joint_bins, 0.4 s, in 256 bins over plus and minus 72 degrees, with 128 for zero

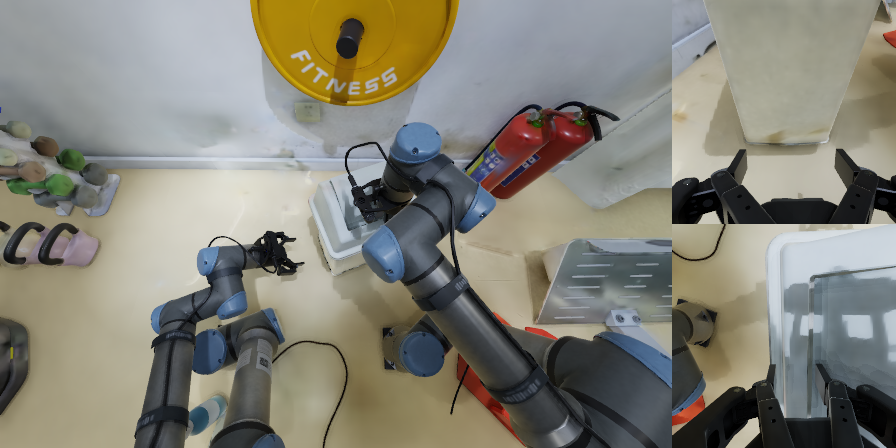R joints -49 -71 -97 -104 92 -72, 337 -180 386, -5 1 -100, 93 37 -5, 42. L joints -68 -56 -153 -62 40 90, 313 72 162, 28 -71 -64, -93 -37 0, 88. Camera 72 -47 1022, 37 -1 -93, 1 -100 1

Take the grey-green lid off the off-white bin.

128 129 124 131 128 127 99 128 128 128 128 128 128 255
